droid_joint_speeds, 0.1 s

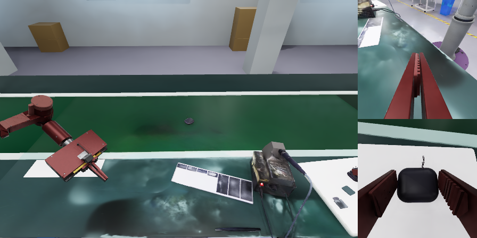R joints 27 6 -19 -84 107 31 -21, 637 -687 53, 64 12 -76, 18 -98 -1, 49. L joints -17 52 -3 -62 -145 92 101, 572 256 102, -46 -75 -47, -85 52 0, 0. Base. Camera 255 -1 611, 78 1 -63, 1 -100 0

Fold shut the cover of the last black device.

[0.00, 0.00, 0.00, 0.00, 0.00, 0.00, 0.00, 0.87, 0.00, 0.00, 0.00, 0.00, 0.00, 0.00, 0.00, 1.00, 0.000, 0.000, 0.00]
